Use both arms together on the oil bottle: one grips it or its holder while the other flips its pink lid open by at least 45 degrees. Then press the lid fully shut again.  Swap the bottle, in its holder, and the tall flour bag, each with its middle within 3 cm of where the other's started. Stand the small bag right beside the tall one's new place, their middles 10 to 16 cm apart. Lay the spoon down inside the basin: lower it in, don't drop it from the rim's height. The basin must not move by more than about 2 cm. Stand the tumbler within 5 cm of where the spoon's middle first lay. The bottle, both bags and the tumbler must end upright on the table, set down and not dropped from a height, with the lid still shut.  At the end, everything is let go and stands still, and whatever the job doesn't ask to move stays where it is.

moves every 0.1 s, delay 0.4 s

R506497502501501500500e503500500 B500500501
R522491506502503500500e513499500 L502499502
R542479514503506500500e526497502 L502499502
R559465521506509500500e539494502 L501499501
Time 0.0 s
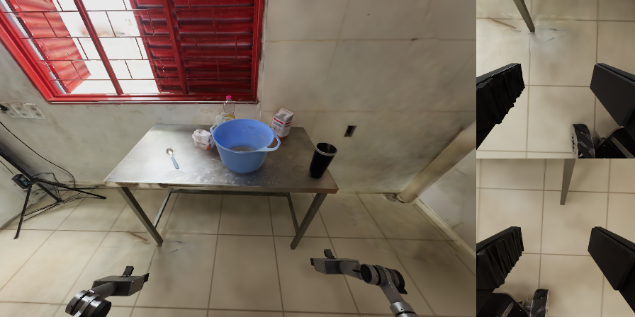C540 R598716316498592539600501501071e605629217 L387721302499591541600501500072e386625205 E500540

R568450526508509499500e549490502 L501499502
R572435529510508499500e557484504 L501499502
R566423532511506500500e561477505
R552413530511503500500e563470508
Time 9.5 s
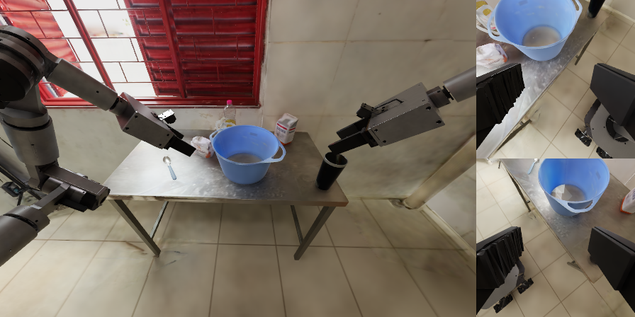C540 R567557339451579538561500579071e663523281 L465565347549579537560500420072e396568315 E500540

B519504500
B519504499
B519504499
B519504499
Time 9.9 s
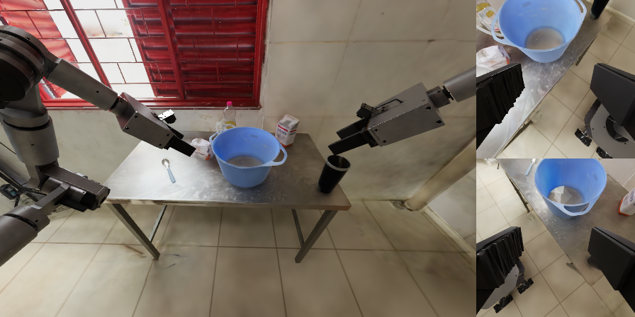C540 R565564337451579538561500579071e661530279 L462572344549579537561500421072e393575312 E500540

B519504499
B519504499
B519504499
B520503499
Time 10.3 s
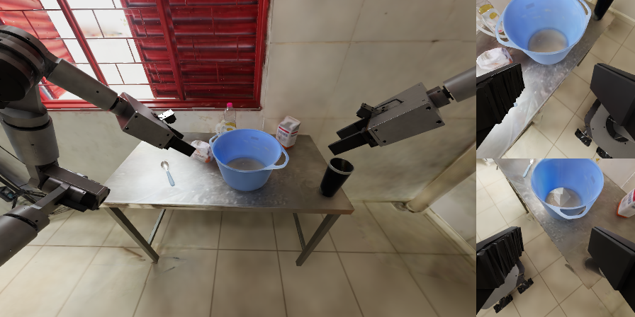C540 R565559337452579538562500579071e661525279 L463567346549579537560500420072e393570314 E500540

B520503499
B520503499
B519504499
B519504499
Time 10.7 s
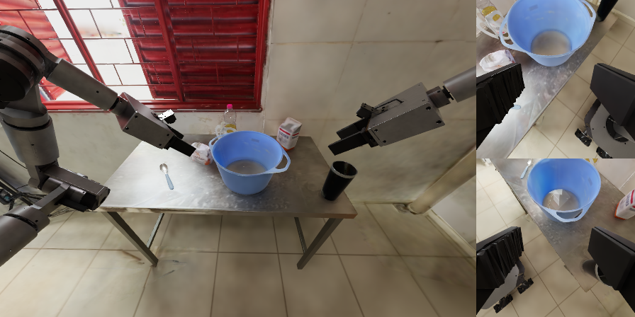C540 R568557341452579538562500579071e663522282 L465565349549579537560500420072e396568318 E500540

B519504500
B519504499
B519504499
B519504499
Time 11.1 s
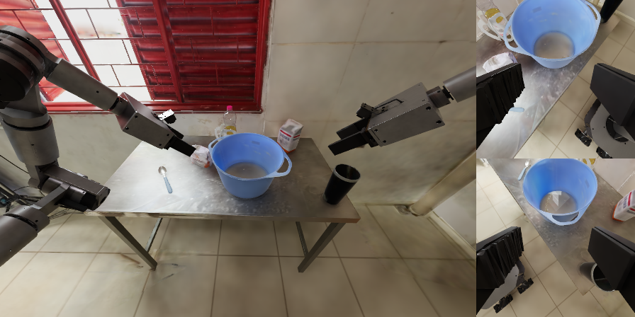C540 R566558338451579537560500580071e662524282 L463567345549579538562500421072e394569312 E500540

B519503499
B519503499
B519503499
B519504499
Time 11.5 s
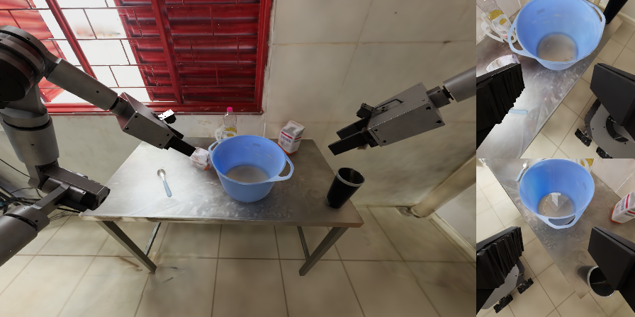C541 R564562334452579538562500579071e660527275 L462570342549579537560500420072e392573311 E500540

B520504499
B520504500
B520504500
B519504499
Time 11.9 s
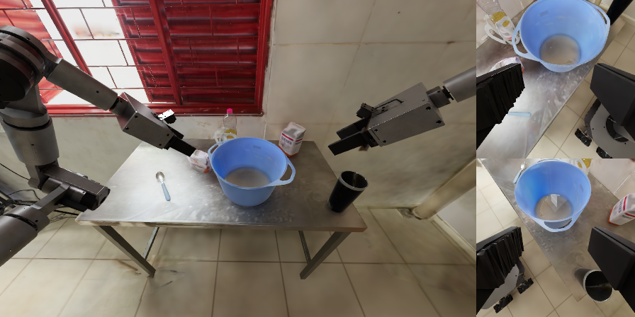C540 R566560337451579538562500579071e662526279 L464568345549579537560500420072e395571313 E500540

B519504499
B519504499
B519503499
B519503499
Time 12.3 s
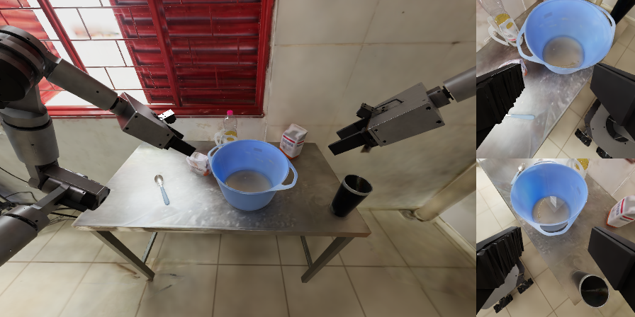C540 R565558339451579537561500579071e661524282 L462567346549579538561500421072e393570314 E500540

B519503499
B519504499
B519504499
B519504499
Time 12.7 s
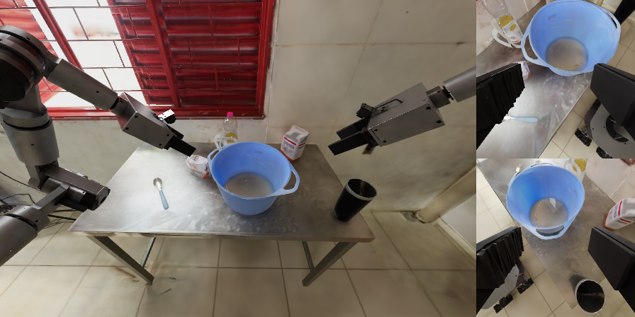C540 R561563335452579538562500578071e656529276 L458572345549579537560500420072e388574314 E500540

B519504499
B519504499
B519504499
B520504500
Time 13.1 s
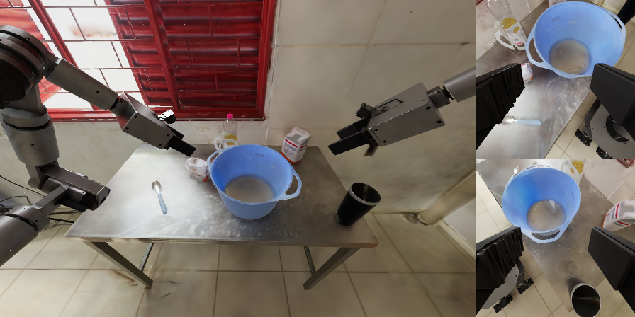C540 R564559338452579538562500579071e660524279 L462567346549579537560500420072e392570314 E500540

B520503499
B520503499
B519503499
B519504499
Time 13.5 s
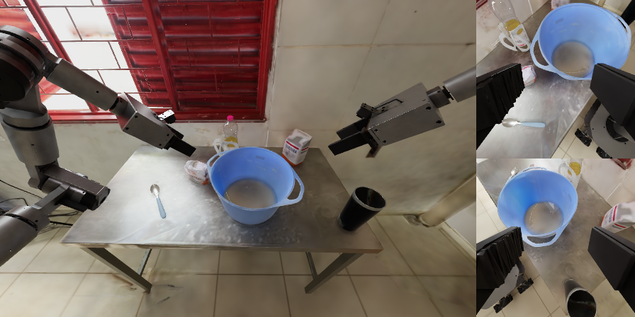C540 R567557343451579538561500579071e663523285 L465565350549579537561500420072e396568319 E500540

B519504499
B519504499
B519504500
B519504499
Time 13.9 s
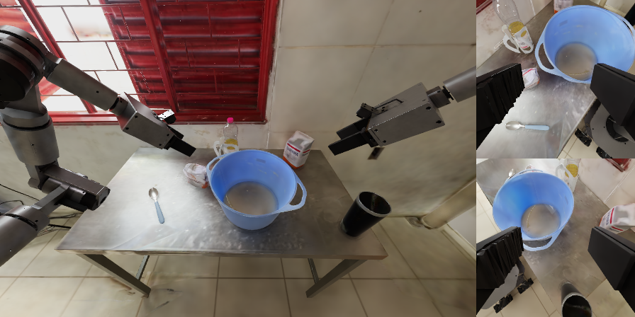C540 R568557337451579537561500580071e664523280 L465565344549579538561500421072e396568311 E500540

B519504499
B519504499
B519504499
B519503499
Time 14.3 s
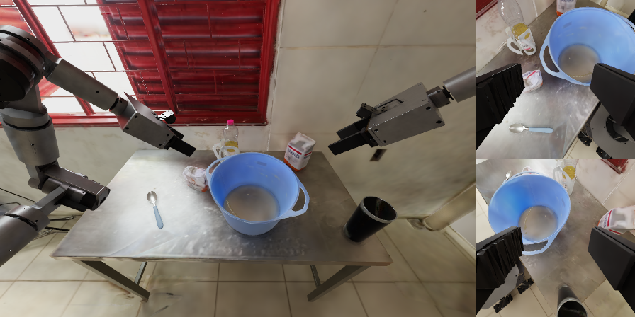C540 R564560337451579538561500579071e660526279 L462568345549579537560500420072e392571313 E500540

B519503499
B519503499
B519504499
B520504500
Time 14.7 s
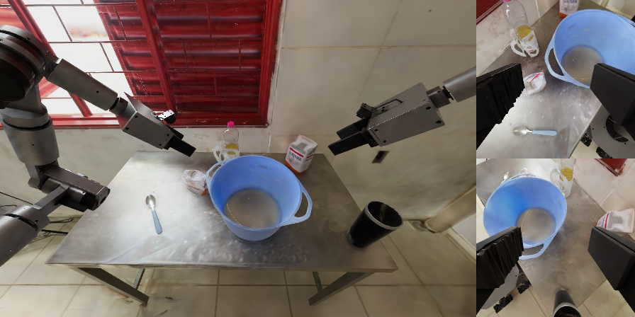C539 R565559340452579538562500579071e661525281 L463567349549579537560500420072e393570317 E500540

B520504500
B520504499
B519504499
B519504499
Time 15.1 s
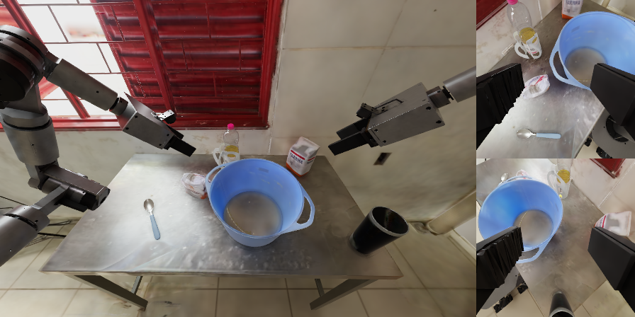C541 R565560338452579538562500579071e661526280 L463568347549579537560500420072e393571316 E500540

B519504499
B519503499
B519503499
B519503499
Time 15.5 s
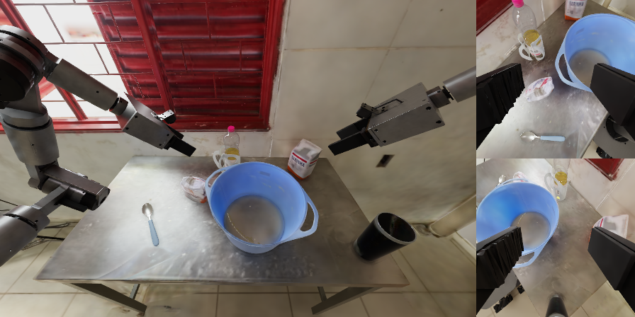C541 R566561338451579537561500580071e662527281 L463569345549579538561500421072e394572313 E500540

B519504499
B519504499
B519504499
B519504499
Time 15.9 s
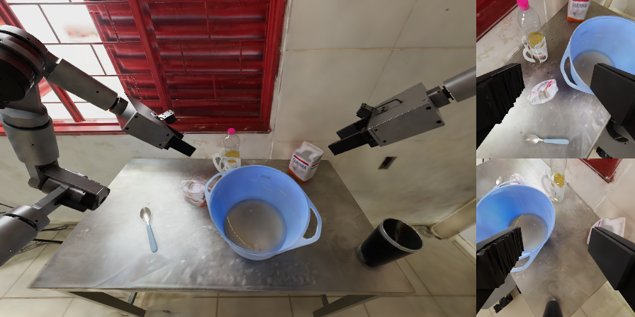C540 R565561337452579538562500579071e661526279 L463569346549579537560500420072e393572314 E500540

B519504499
B519504499
B519504500
B520504499
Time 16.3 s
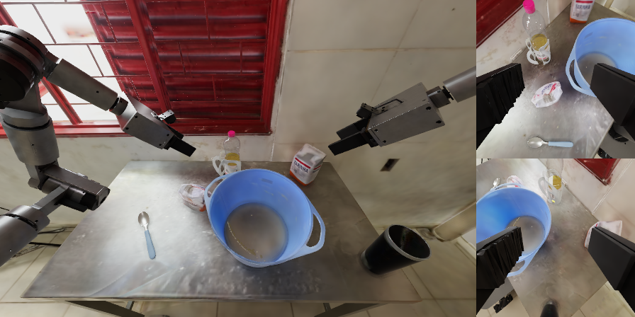C540 R564561339451579538561500579071e660527281 L462569347549579537560500420072e392572315 E500540

B520503499
B520503499
B519503499
B519504499
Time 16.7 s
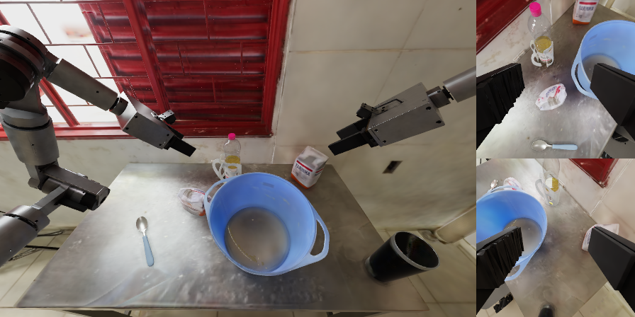C541 R565562335452579539562500578071e660528276 L463570344549579537560500420072e393573313 E500540

B519504499
B519504499
B519504500
B519504500
